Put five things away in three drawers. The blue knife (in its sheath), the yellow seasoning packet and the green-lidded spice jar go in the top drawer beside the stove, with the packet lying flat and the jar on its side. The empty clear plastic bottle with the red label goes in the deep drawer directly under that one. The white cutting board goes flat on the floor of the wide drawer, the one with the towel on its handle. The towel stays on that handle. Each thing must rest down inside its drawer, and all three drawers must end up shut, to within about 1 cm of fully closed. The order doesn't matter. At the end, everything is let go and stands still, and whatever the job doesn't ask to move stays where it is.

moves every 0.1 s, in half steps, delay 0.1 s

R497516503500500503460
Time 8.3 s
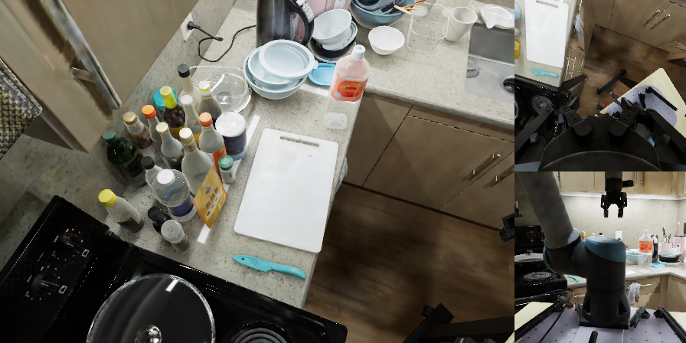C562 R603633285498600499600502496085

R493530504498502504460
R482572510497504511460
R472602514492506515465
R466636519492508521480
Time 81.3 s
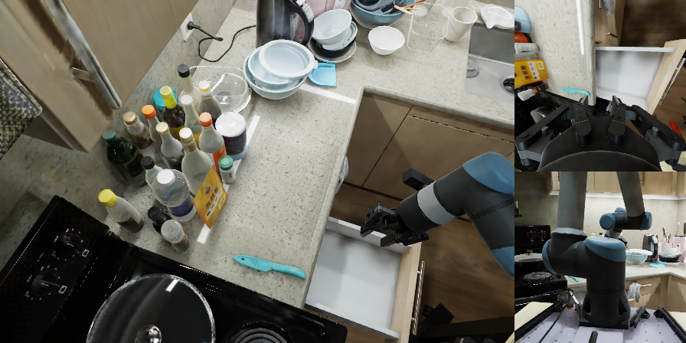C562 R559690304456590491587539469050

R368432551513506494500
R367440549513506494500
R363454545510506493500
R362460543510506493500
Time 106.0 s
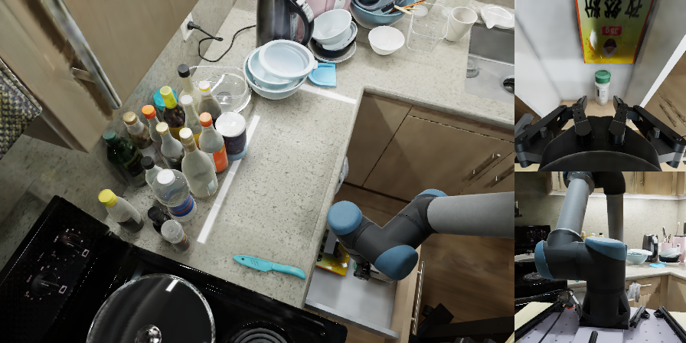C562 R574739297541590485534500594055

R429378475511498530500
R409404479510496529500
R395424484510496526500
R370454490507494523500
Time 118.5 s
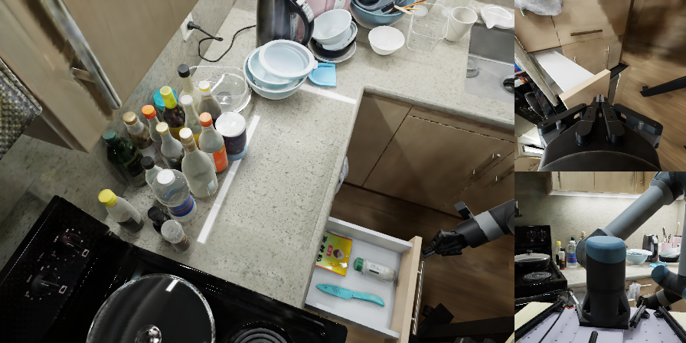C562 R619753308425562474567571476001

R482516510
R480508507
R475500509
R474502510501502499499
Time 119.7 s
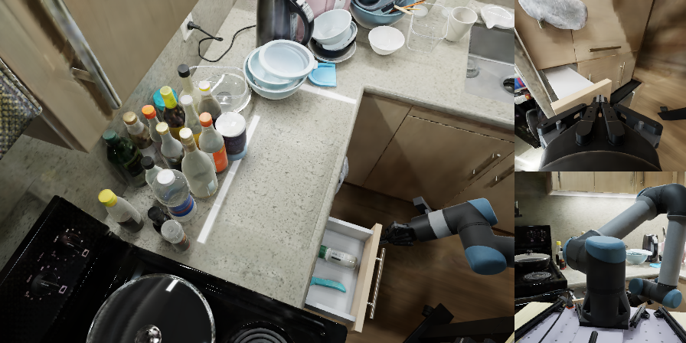C562 R585757320423563494563575477001

R376504541514514509499
R380504540514512509499
R392504538512512508499
R400502536512510508499
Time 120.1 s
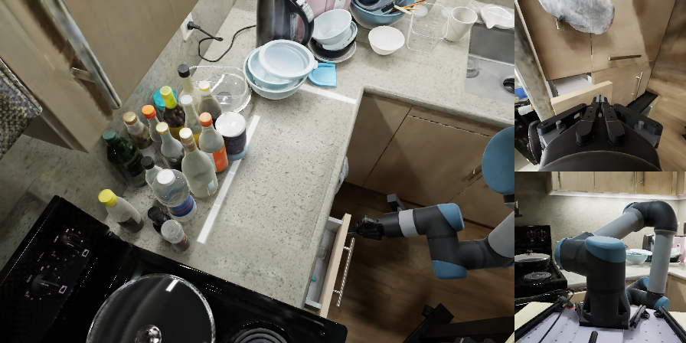C562 R564758328420559507557580479001

R421502528508510506499
R432502523508508506499
R448502517505506506499
R452502516505506503499
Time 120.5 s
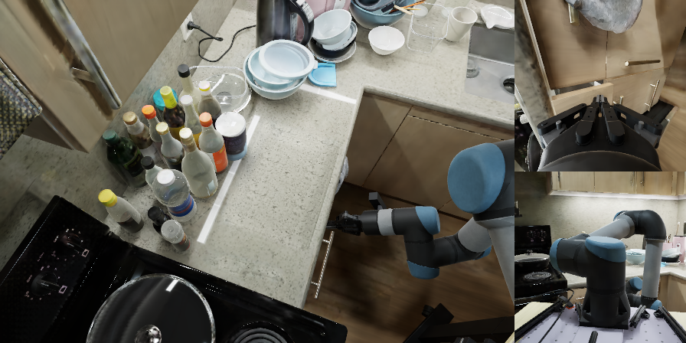C562 R550758333418555515552583481001

R465502512503504503499
R471502510
R486502505
R491500502
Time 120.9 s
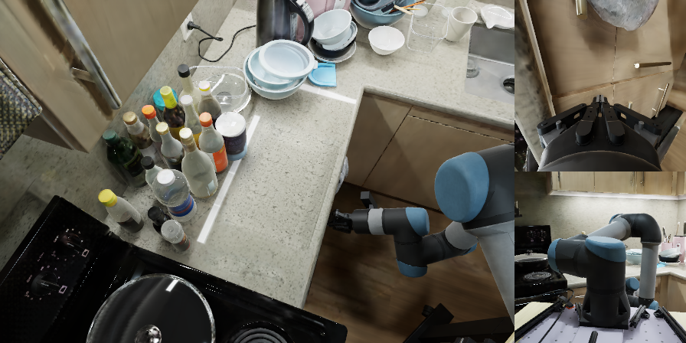C562 R544758336417553518551584482001

hold
hold
R512502495501500501540
R525502489501500501540
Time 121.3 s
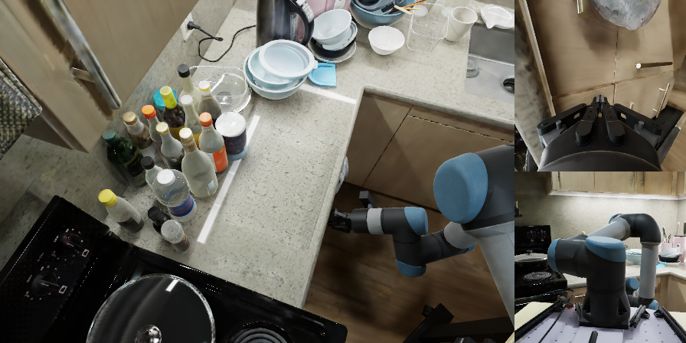C562 R543758336417553518550584482001

R561490481500502497540
R583476476500504494540
R604442482501506486535
R607418490501508480523
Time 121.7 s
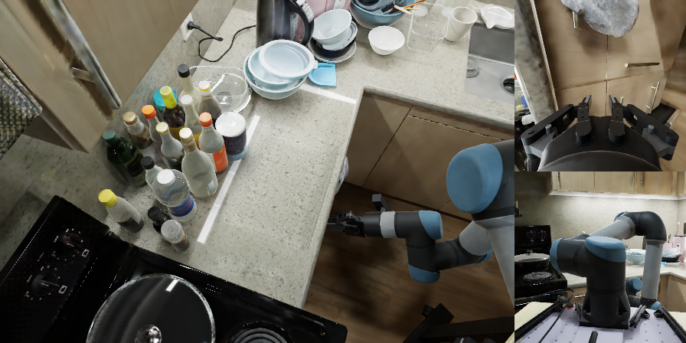C562 R554756332419555519552583481043

R602404497501510477511
R595412498501510480500
R568436498501508486500
R547456498501506489500
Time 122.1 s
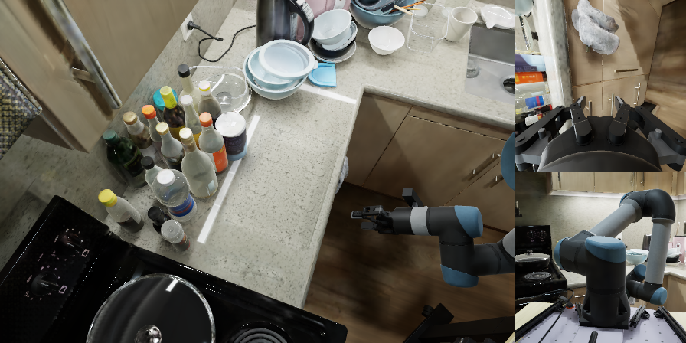C562 R572741331428565524561576478060

R518480500
R508490500
hold
hold
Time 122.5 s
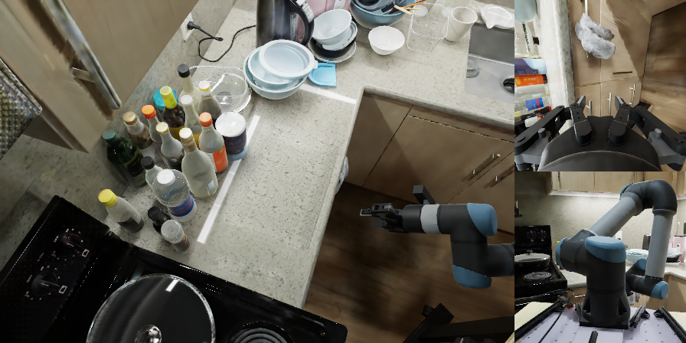C562 R576738331431567525563574477060

hold
hold
hold
hold
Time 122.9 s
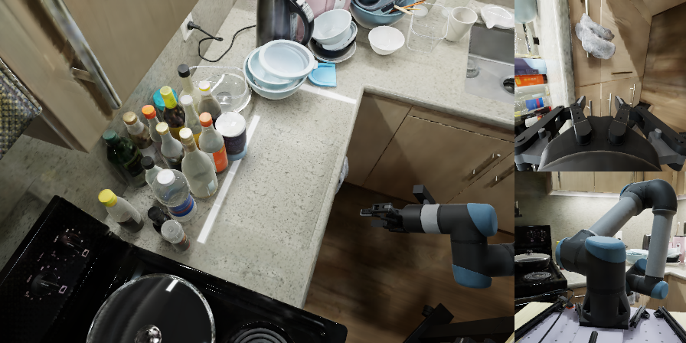C562 R576738331431567526563574477060

hold
hold
hold
hold
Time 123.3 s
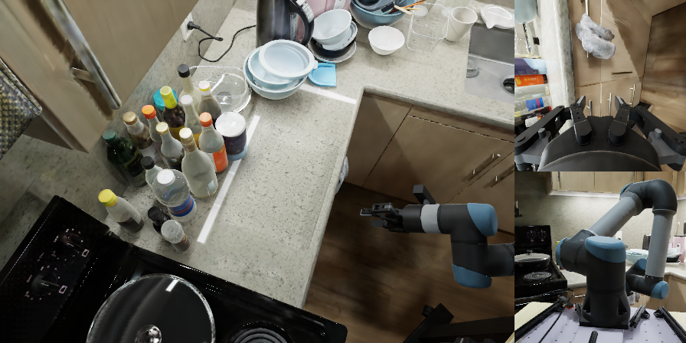C562 R576737331431567526563574477060

hold
hold
hold
hold
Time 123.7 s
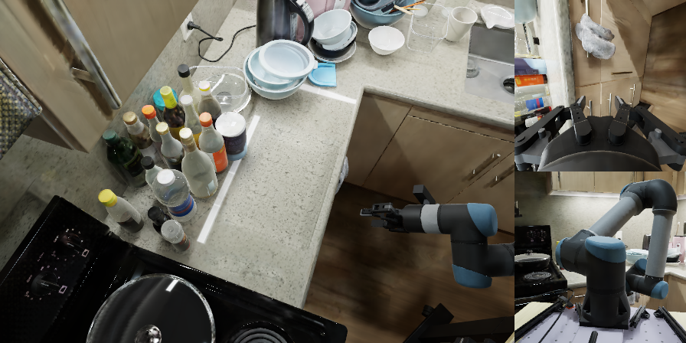C562 R576737331431567526563574477060

done
